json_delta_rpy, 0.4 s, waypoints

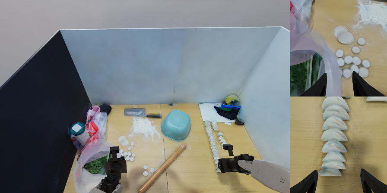R 429 -392 52, 27 0 -96, 0 -100 0, 62. L 450 211 125, 76 7 -64, 8 -100 0, 36. Base. Camera 157 61 927, 68 0 -73, 0 -100 0

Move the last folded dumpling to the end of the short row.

{"right": {"position": {"x": -17.5, "y": 13.2, "z": -3.1}, "rotation": {"roll": 0.4, "pitch": 0.4, "yaw": 0.2}, "grip": 0.69}, "left": {"position": {"x": -0.3, "y": -0.2, "z": -0.1}, "rotation": {"roll": 0.0, "pitch": 0.1, "yaw": 0.0}}}
